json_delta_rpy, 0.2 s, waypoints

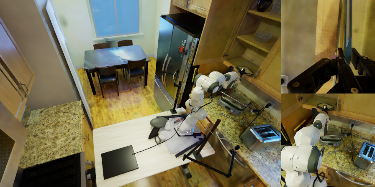R 639 142 533, 96 22 -18, 17 6 98, 15. Camera -834 -745 1411, 23 70 -67, 95 -31 0

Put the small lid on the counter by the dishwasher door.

{"arm": {"position": {"x": -88.5, "y": -13.2, "z": 30.0}, "rotation": {"roll": -0.3, "pitch": 6.1, "yaw": 0.0}, "grip": 0.00}}
